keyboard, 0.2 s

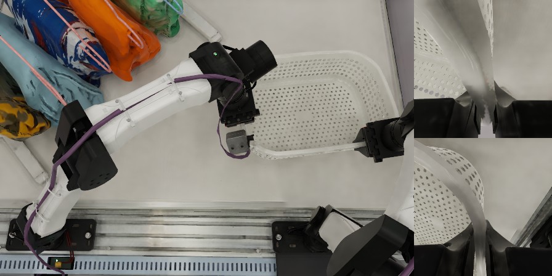R 345 740 216, 11 98 17, 15 15 -98, 11. L 80 744 331, 27 96 7, -95 28 -14, 10. Camera 869, 1 95 30, 100 -1 0

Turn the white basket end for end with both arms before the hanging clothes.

R> x11 L> d1 x10
